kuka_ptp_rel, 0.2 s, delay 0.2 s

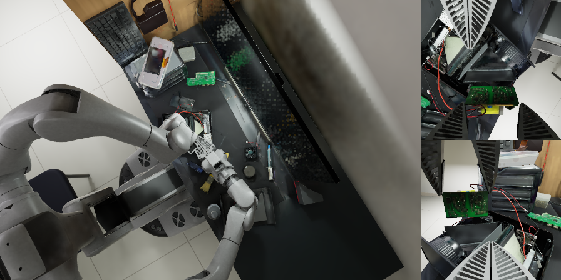R joints -26 -37 -84 -69 48 10 59, 489 92 81, -13 90 -42, 99 15 1, 0. L joints -48 3 144 -98 -96 60 -35, 428 172 148, -8 30 -95, -96 -26 0, 79. Camera 479 -58 1309, 5 9 -99, 86 -51 0

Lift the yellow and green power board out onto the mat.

R: PTP_REL {A1 0.01, A2 -0.10, A3 -0.02, A4 -0.15, A5 0.01, A6 -0.02, A7 -0.03}
L: PTP_REL {A1 1.20, A2 0.03, A3 3.48, A4 3.51, A5 13.08, A6 -12.86, A7 -5.61}
L: GRIP(38.1)
